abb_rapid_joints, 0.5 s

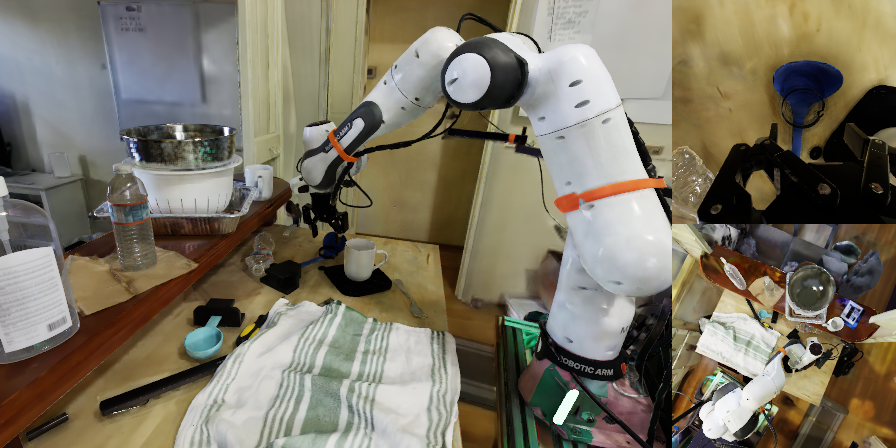R joints -4 29 -19 -105 0 135 -102, 597 -264 71, -4 -17 -98, -99 14 2, 78. Camera 226 639 507, 33 -87 -37, -93 -37 5
MoveAbsJ [-4.2,29.2,-18.6,-105.0,-0.4,135.0,-102.4], vmax, fine, tool0;
g_MoveTo 77.6;

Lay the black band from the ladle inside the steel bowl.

MoveAbsJ [-5.9,33.3,-17.3,-105.1,0.6,140.2,-102.9], vmax, fine, tool0;
g_MoveTo 77.9;
